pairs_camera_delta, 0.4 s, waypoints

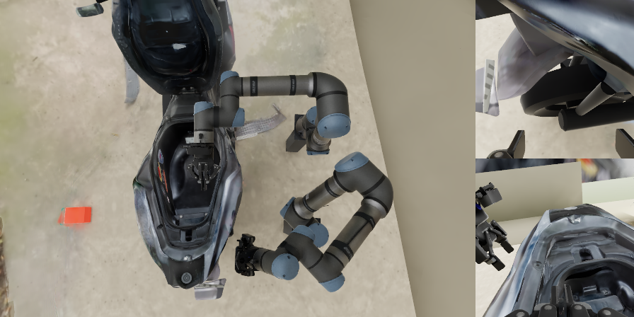R -132 111 1037, -1 100 6, -99 -1 10, 9. L 2 378 1076, -48 15 86, 3 -98 19, 87. Camera 2047, 0 -19 -98

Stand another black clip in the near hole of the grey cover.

R: position x=+17 y=+94 z=-16 rotation rx=+1.4 ry=-7.4 rz=-15.0 grip=-9
